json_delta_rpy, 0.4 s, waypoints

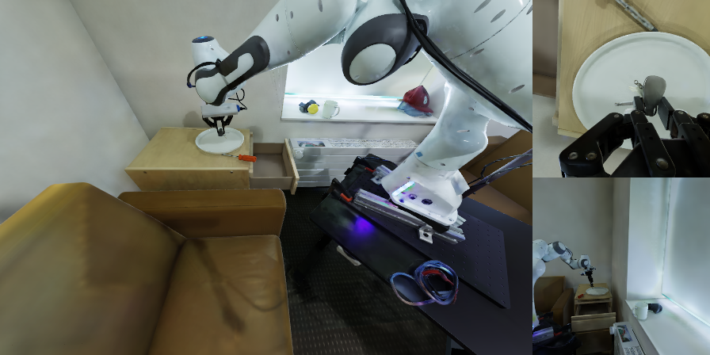R 740 312 301, 18 -10 -98, 42 91 -1, 21. Camera 105 628 682, 48 -50 -72, -69 -73 5

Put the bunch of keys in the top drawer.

{"arm": {"position": {"x": -14.2, "y": -10.3, "z": 7.0}, "rotation": {"roll": -1.3, "pitch": 0.8, "yaw": 0.5}, "grip": 0.00}}
